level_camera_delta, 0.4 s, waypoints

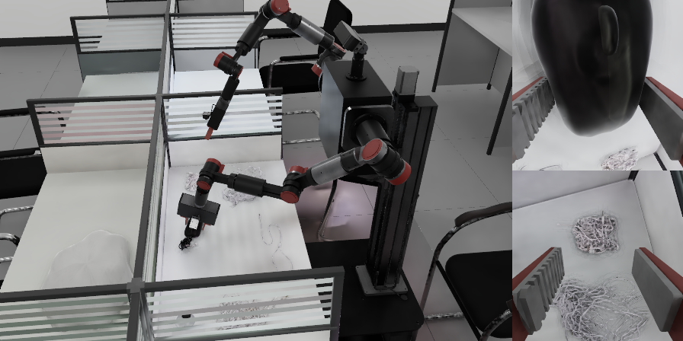R -184 1029 1764, -40 91 5, 16 1 99, 46. L -226 1247 1472, -20 90 38, -95 -27 14, 56. Camera 1275, 0 56 83, 100 0 0

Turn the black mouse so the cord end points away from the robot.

R500500500500500500501 L500492500500500500459
